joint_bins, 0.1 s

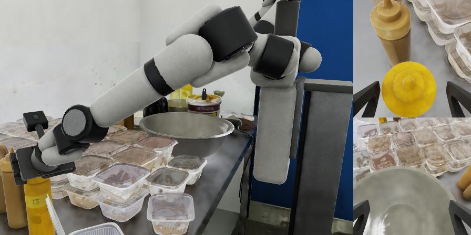R joints -17 131 -29 -123 85 -28 -64, 385 -288 342, 32 82 -48, 93 -36 0, 89. L joints -19 98 -35 -97 70 -4 -35, 450 463 176, 69 -38 -61, -48 -88 0, 73. Camera -99 957 486, 38 -89 -25, -92 -40 2

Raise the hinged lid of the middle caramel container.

128 128 128 128 128 128 128 255 124 138 122 124 136 126 126 211
